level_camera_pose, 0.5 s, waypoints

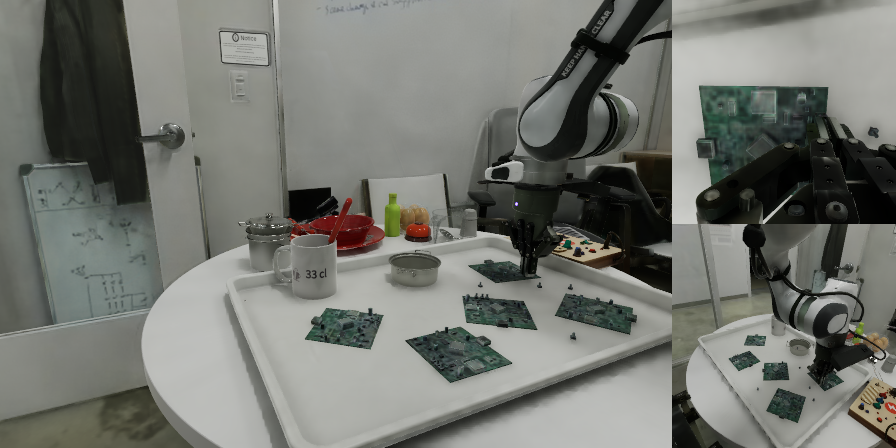R 361 278 706, 0 100 0, 23 0 -97, 2. Camera 305, 0 25 97, 100 2 0
R590570426500600500523500403002

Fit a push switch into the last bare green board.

R590570427500600500523500403000
